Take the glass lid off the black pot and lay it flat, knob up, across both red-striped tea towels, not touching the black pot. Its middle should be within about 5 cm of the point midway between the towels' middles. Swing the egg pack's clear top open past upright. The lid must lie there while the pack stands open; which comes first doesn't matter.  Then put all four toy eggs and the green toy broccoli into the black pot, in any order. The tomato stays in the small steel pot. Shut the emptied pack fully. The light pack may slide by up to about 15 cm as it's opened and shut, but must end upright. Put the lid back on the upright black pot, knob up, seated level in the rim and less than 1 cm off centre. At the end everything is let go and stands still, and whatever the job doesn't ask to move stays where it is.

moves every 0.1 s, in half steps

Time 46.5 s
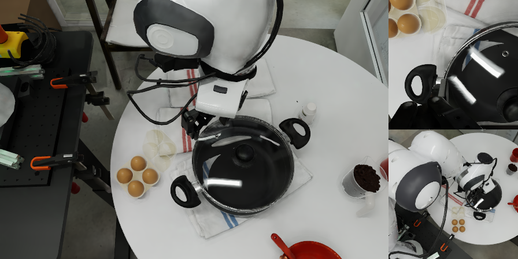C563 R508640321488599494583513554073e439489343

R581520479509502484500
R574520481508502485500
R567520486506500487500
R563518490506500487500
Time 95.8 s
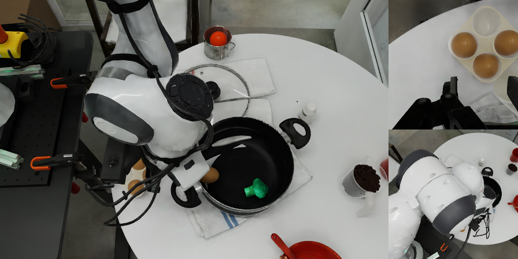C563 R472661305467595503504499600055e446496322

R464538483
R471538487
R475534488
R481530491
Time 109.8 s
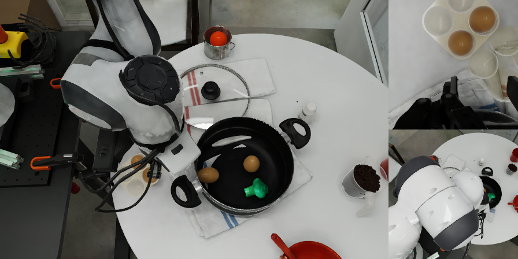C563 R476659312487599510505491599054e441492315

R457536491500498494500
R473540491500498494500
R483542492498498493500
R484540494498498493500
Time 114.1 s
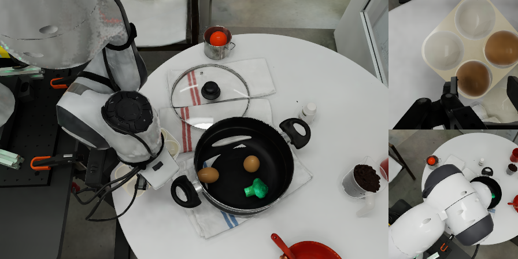C563 R468677312489599509504491600054e452508308

R507544493
R505544491
R505538491
R505532491
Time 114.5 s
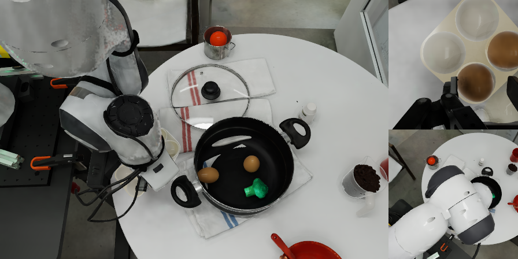C563 R468680312489599509504491600054e453511307

R508528491
R508524491
R507520493
R503514494
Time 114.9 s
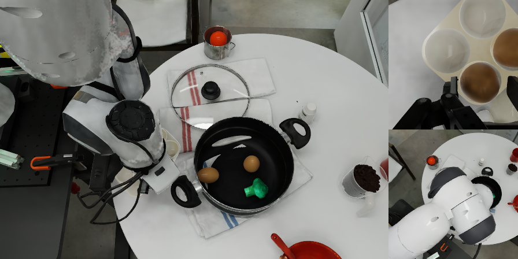C563 R469682311489599509504491600054e454513307

R500508497
R500502500500500500460
R500496500500500500460
R500496500500500500460
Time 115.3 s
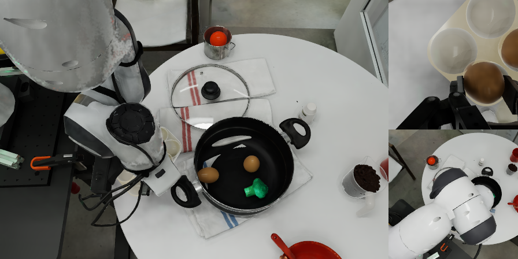C563 R469683310490599509504492600041e455514306

R496496504501500501460
R495498506501500501461
R495498506501500501461
R495498506501500501461
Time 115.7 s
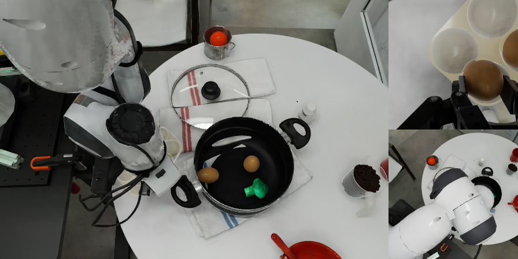C563 R469683310490599509503491600039e454514306

R496498504
R496498504
R496498504
R496498504
R496498504
R496498504
R496498504
R497498503
R497498503
R494486503
R492474503
R493454502
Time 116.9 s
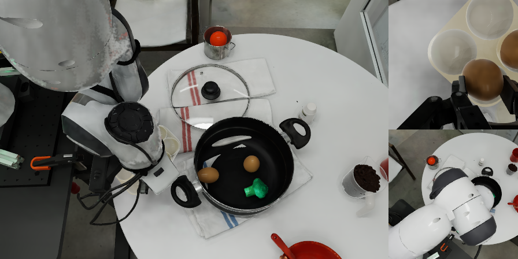C563 R468683311489599510503491599039e454513306

R497436497
R504400496
R508368494
R534352498496502499490
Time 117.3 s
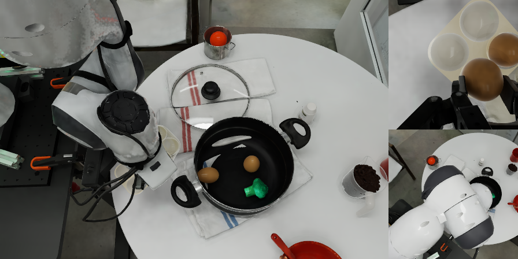C563 R467673311488599510504490599039e449504308

R557346503
R587362512493500499490
R607380516492500500490
R613416519490500499490
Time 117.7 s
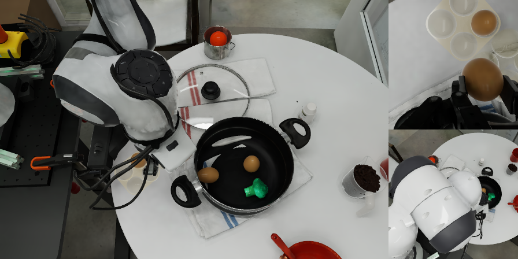C563 R476656313487599509504491600039e439489316

R616446519491500498490
R608470512493500499490
R608486509493500499490
R612496508493500499490
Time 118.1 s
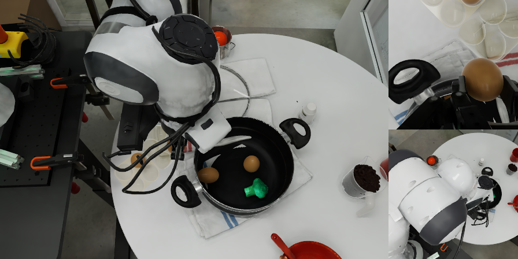C563 R491648317487599507504494600039e438487323

R614504509493500499490
R617510512493500502490
R621514513493500502490
R619516512492500500490
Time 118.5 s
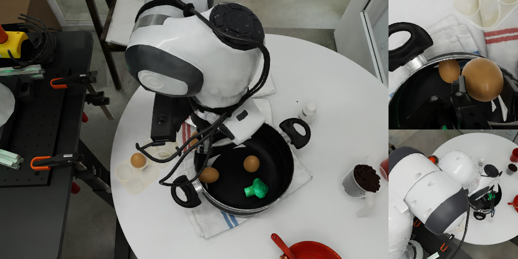C563 R504647320486599505504496600039e442491325

R614536512493500499490
R607556511493500499490
R595566511494498500490
R574586505494498500490
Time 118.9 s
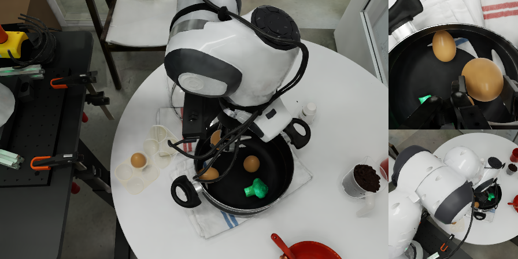C563 R515653322485599503504497600039e449499327

R558598502
R544602499
R540600498496500496490
R540590498495500493490
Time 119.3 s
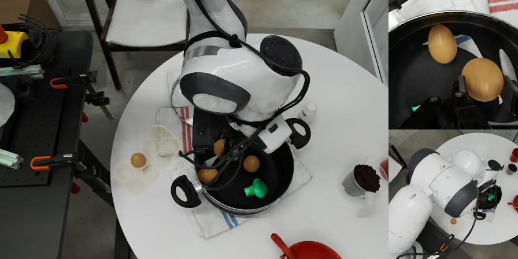C563 R517664322482598503504498600039e456509327

R541578500497498492490
R540566501497498492490
R538554502497498492490
R538540502497498492490
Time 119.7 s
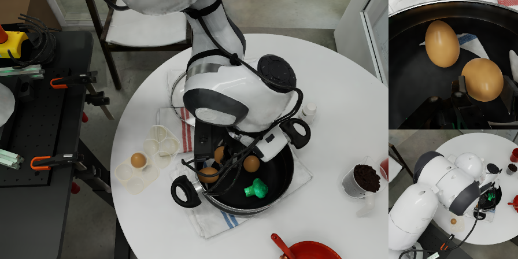C563 R517675321481598502505498600039e460517327

R537534504497498492490
R536530503497498492490
R534528504498498490490
R534528504498498490490
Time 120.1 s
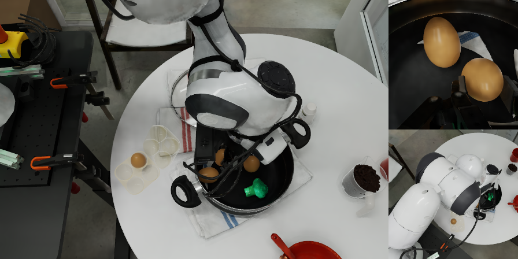C563 R518678321482598502504498600039e461520327

R531524504498498490490
R531522504497498492490
R531520504497498492490
R533514506497498492515
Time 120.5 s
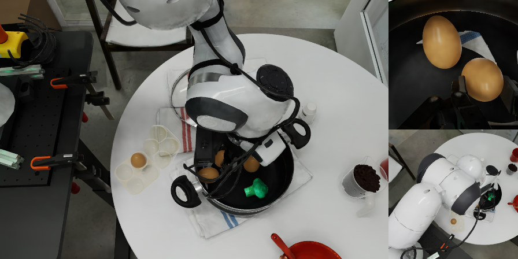C563 R518680321482598502504499600039e462522327

R531510504498500490515
R531508504498500490515
R530506506497500492510
R529506504497498492500
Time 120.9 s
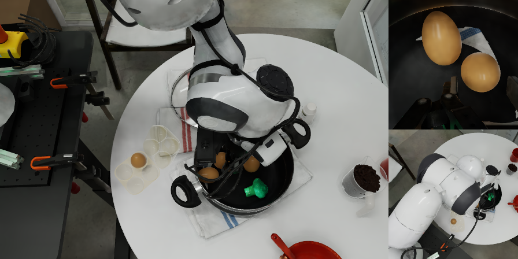C563 R519680321483599502504499600054e462523327

R524508506498498493500
R516506504
R508506500
R504502496
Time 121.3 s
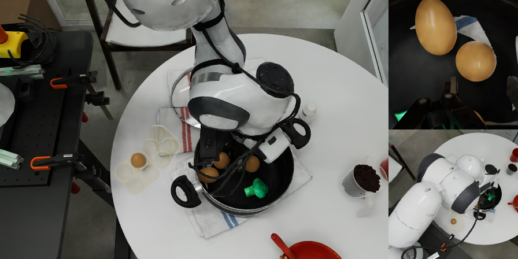C563 R522681323486599501503499600054e462524328

R500500494
R498498496
hold
hold
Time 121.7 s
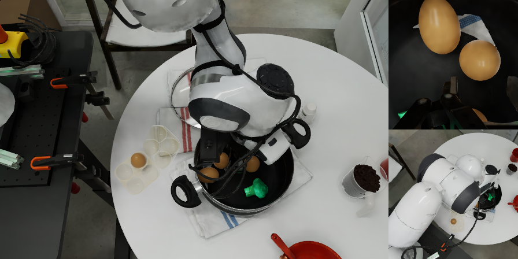C563 R522682322486599501504500600054e462524328

hold
hold
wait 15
R500452500
R500406500
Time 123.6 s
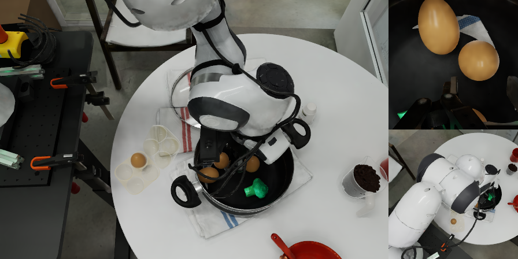C563 R522681322486599501504499600054e462524328

R494366500
R485340502500496503500
R446352502498482509500
R412376501498468511500
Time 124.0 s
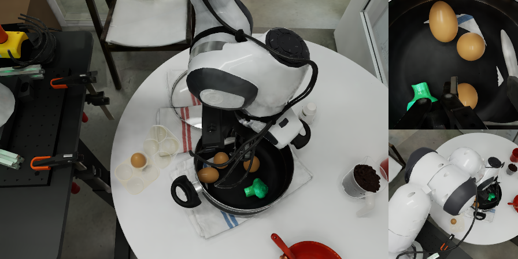C563 R523663322487599501502499600054e456509329

R388422498495458514500
R377460496494454516500
R402482495494464513500
R409494493493462510500
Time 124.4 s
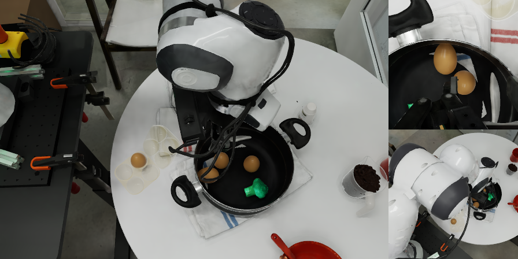C563 R506654323480598496480500598054e448497330

R415496493495460509500
R434496492495466506500
R429496492496462504500
R426494492496458504500
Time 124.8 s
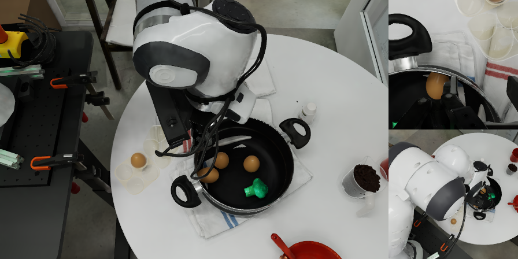C563 R494655322477597491463500593054e445494332

R439494493494464503500
R433500493494466503500
R430506493494464503500
R430510493497464503500
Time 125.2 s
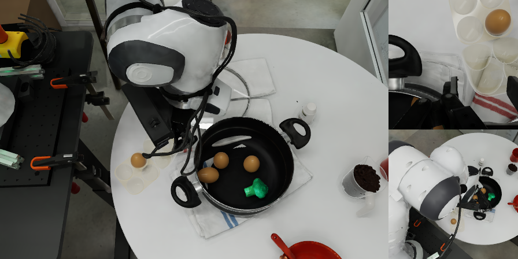C563 R482656322475596485447500585054e443492334

R429524495497468503500
R432534495497472503500
R436542496497474500500
R456538495497480500500
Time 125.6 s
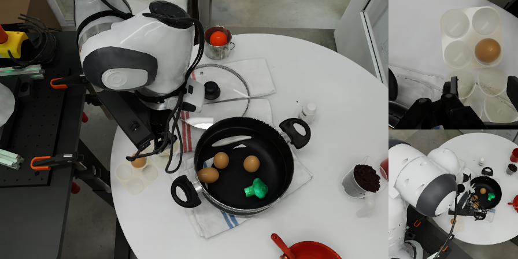C563 R470660322476595481436499577054e443493336

R469544496497486500500
R480546495499492499500
R488546495
R491546495
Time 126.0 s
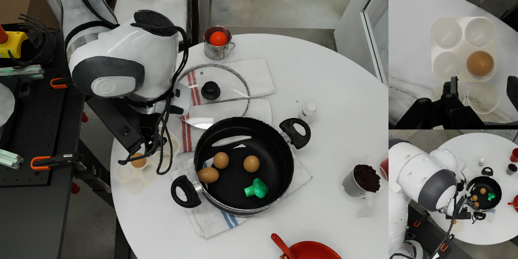C563 R465664322476595480433498574054e446496339

R494542495
R497536497
R500532497
R501530499497498497500
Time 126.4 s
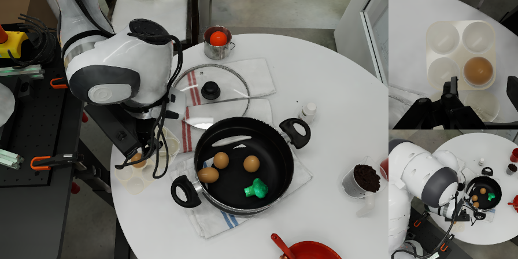C563 R462668321476595480433498574054e448499340

R501528499
R500528500
R503524500
R506520500
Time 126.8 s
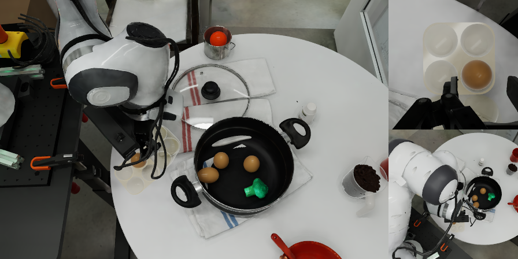C563 R461670321476595479432499573054e450501341

R508516500
R511514499
R511512499
R511510499
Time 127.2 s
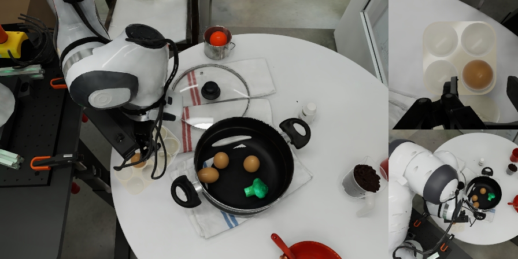C563 R461671321477595479432499573054e450502341

R508508500
R506504500
hold
hold
